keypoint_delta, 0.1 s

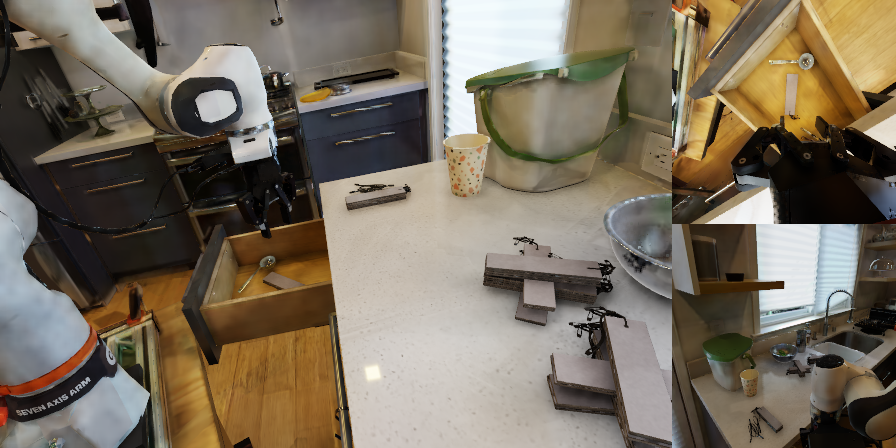R -185 359 655, 0 100 -2, 58 2 81, 59. Camera 369, -8 49 87, 99 17 0

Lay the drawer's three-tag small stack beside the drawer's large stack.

R491533498499502511503499497
